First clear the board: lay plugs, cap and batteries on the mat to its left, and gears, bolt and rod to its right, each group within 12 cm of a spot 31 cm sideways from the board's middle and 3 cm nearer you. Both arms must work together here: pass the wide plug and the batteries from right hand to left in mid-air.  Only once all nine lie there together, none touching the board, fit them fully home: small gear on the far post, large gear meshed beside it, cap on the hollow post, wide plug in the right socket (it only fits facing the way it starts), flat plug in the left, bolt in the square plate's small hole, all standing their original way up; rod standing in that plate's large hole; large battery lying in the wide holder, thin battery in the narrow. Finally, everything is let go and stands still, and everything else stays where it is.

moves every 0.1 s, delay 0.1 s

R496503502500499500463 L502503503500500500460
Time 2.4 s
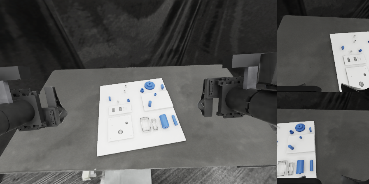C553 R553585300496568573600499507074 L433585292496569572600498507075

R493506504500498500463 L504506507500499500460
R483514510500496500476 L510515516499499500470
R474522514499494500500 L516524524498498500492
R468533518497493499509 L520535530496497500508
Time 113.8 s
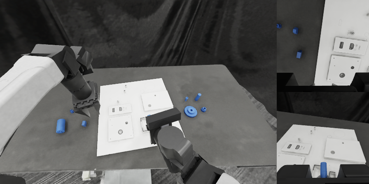C553 R504616297473538589595497531012 L459605302500599510596497529036

R471483501506505504490 L529479491507497504500
R463480501507504505490 L533478490507496504500
R468479502507503506490 L526479491506497503500
R472480503506504507490 L524482489505497503500
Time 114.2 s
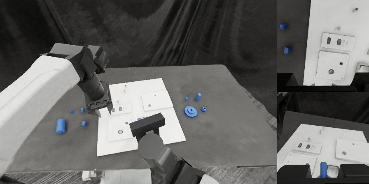C553 R494615294471535589594495533012 L471603301499599514596497529036

R476482504506505507490 L518486487504496504500
R475484503505505506490 L517488487503497504500
R475485501505504506490 L516488487503497504500
R483484504505504506490 L511488489503498504500
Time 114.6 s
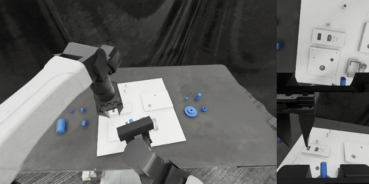C553 R487615293470533589594495534012 L478602299499599516595497530036

R487485505505505506490 L506490490503498504500
R488486505504505506490 L503492491502498504500
R487487505504504506490 L503493490502498504500
R487487504503503506490 L504493490502498504500
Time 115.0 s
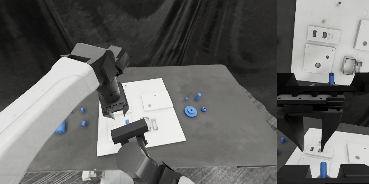C553 R484615292470531590594495533012 L482602298498599517595497531036

R488487504503504506490 L504494489502499503500
R487487504503504506490 L504494489502499503500
R488487504503503506490 L502495490502499503500
R491487504503503505490 L499495491502499504500
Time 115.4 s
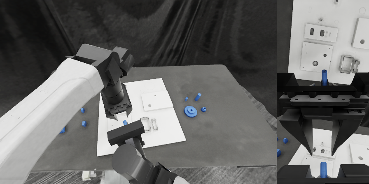C553 R482615292469531590594495534012 L485602297498599517595496531036

R494487505503504505490 L497495492502499504500
R494487505503504505490 L495495493501499504500
R494487505503504505490 L495495493501499504500
R494487505503504505490 L495495493501499504500
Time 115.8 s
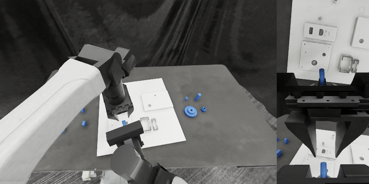C553 R482615292470530591594495533012 L485602296498599517595496531036

R495488504502503505490 L495494493501499504500
R498492503501502503490 L495495493501499503500
R500498501 L496494493
L496495494
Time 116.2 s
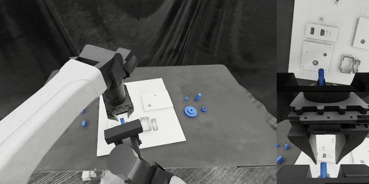C553 R480612293471527592595498531011 L484602295495598518595499532036

L498497497
hold
L500503499
L501502500
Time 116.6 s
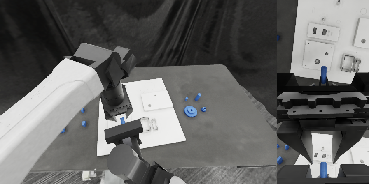C553 R480612293471527592595499530011 L484600295495598518595499532036

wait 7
L501503502
L501506503
L501512504501501500500
L500518506502501500500
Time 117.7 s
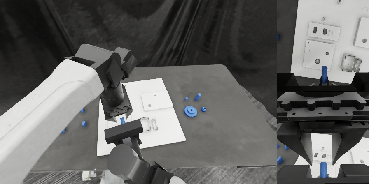C553 R480612293471527592595499530011 L483602294494598517595500532036

L500517506
L501513509504500499500
L502509512506500498500
L501510512506500499500
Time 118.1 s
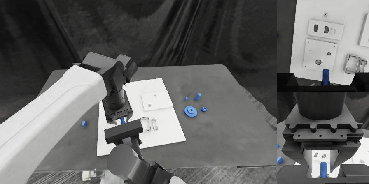C553 R480612293471527592595499530011 L483607294493599516595501532036

L500509510505500499500
L500504510506500499500
L500504510505500499500
L499504509505500499500
